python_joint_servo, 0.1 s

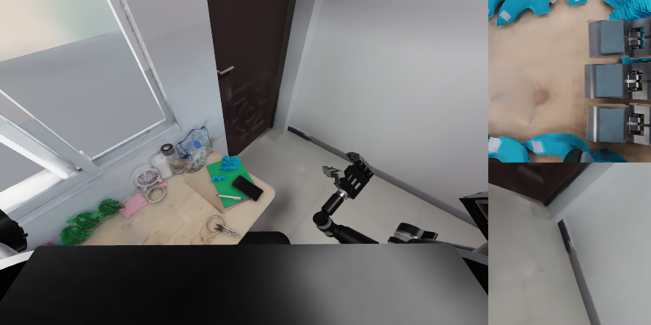R joints 106 -69 -126 -35 95 -93 -14, 533 -470 96, 64 19 -75, -21 98 6, 114, tips -112 -40 144, -162 -174 130, -136 -195 131, -109 -214 123. L joints -56 -33 14 95 106 -87 81, -21 458 10, -11 47 -87, 95 -21 -23, 13, tips -110 73 125, -90 88 120, -66 106 119, -45 126 113. Torso joints 12. Base. Camera 43 -1 818, 59 0 -81, 0 -100 -1
right.servo_j([1.843, -1.204, -2.191, -0.605, 1.653, -1.619, -0.250])
right.gripper.move(0.114)
right.move_thumb(-0.112, -0.040, 0.144)
right.move_index(-0.162, -0.174, 0.130)
right.move_middle(-0.136, -0.195, 0.131)
right.move_ring(-0.109, -0.214, 0.123)
left.servo_j([-0.986, -0.577, 0.252, 1.655, 1.858, -1.520, 1.409])
left.gripper.move(0.013)
left.move_thumb(-0.110, 0.073, 0.125)
left.move_index(-0.090, 0.088, 0.120)
left.move_middle(-0.066, 0.106, 0.119)
left.move_ring(-0.045, 0.126, 0.113)
torso.move(0.012)
base.move(0.000, 0.000, 0.000)

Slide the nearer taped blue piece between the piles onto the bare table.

left.servo_j([-1.020, -0.563, 0.267, 1.671, 1.867, -1.454, 1.428])
left.move_thumb(-0.108, 0.073, 0.125)
